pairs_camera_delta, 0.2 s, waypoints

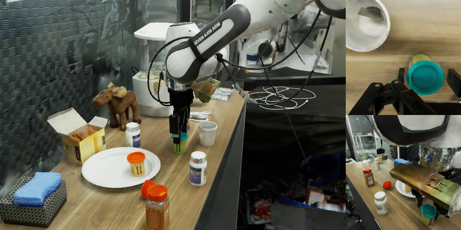R 23 67 1141, 0 92 39, -30 38 -88, 60. Camera 569, 0 -92 -40

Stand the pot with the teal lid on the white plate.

position x=-3 y=-1 z=+3 rotation rx=+0.1 ry=+0.4 rz=+0.0 grip=-3
